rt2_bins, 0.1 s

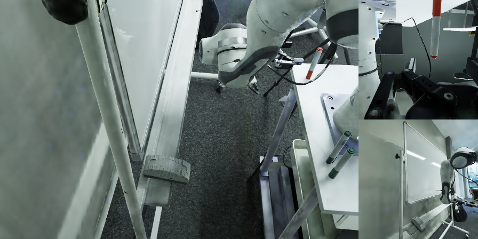R 190 -196 193, -95 -26 -15, 26 -97 1, 88. Camera 513 692 846, 6 -65 -76, -100 -9 0

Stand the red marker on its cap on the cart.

0 128 129 129 129 128 128 1
